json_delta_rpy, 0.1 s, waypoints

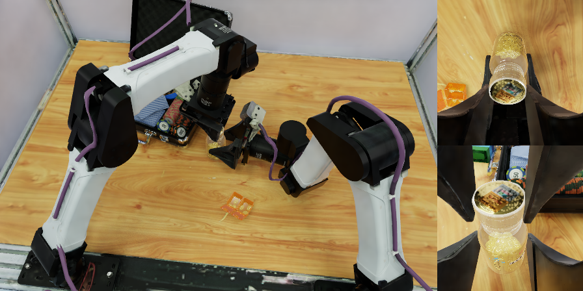R 333 25 57, 27 96 -2, 96 -27 -3, 50. L 335 31 111, 5 20 -98, 95 -31 -2, 39. Camera -110 -17 719, 55 5 -84, 10 -99 0

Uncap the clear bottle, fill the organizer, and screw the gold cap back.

{"right": {"position": {"x": -1.0, "y": -0.6, "z": -0.8}, "rotation": {"roll": -0.1, "pitch": 0.0, "yaw": 0.1}, "grip": 0.08}, "left": {"position": {"x": 0.7, "y": 0.0, "z": -8.1}, "rotation": {"roll": -0.1, "pitch": -0.4, "yaw": -0.4}, "grip": 0.00}}
